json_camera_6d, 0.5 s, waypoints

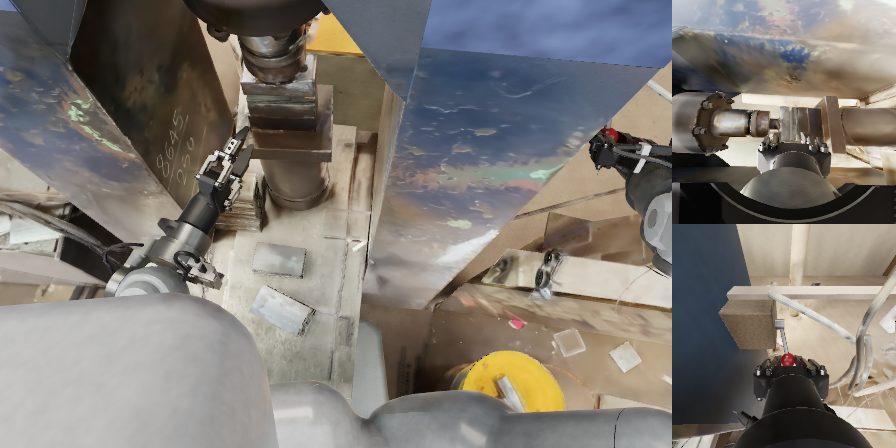R 427 -145 838, 8 -49 87, 99 9 -4, 32. L -141 -131 830, 41 -83 38, 0 42 91, 50. Camera 1192, 0 -31 -95
{"right": {"position": [0.427, -0.145, 0.838], "rotation": [0.064, -0.865, -0.497, 0.995, 0.094, -0.035], "gripper": 0.032}, "left": {"position": [-0.141, -0.131, 0.830], "rotation": [0.910, 0.378, -0.169, -0.004, 0.416, 0.909], "gripper": 0.050}}

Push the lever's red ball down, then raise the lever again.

{"right": {"position": [0.426, -0.139, 0.828], "rotation": [0.073, -0.905, -0.419, 0.995, 0.094, -0.030], "gripper": 0.021}, "left": {"position": [-0.141, -0.131, 0.830], "rotation": [0.910, 0.377, -0.170, -0.003, 0.416, 0.909], "gripper": 0.050}}
